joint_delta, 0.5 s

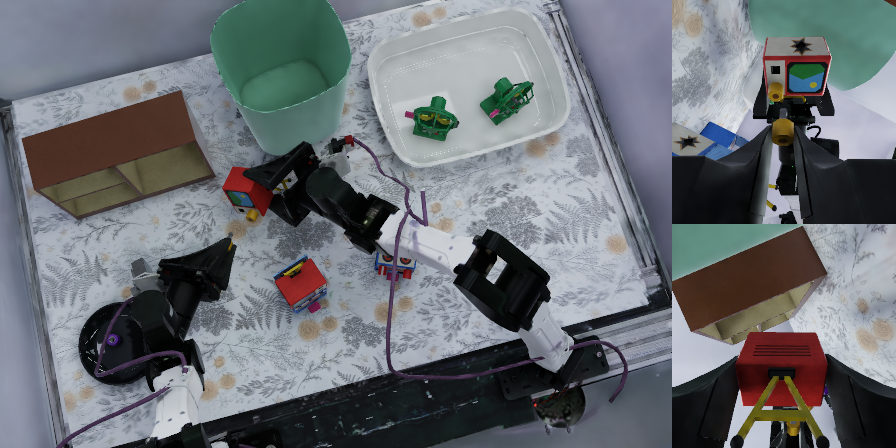R joints 41 123 82 16 2 100, 448 116 130, 71 55 -44, -43 -15 -89, 76. L joints 4 81 24 35 35 -98, 352 207 146, 80 -51 -31, 43 14 89, 17. Camera 57 88 1387, 22 -6 -97, -27 -96 0

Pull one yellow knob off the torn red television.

R500500501500500500459 L482486509441404623483
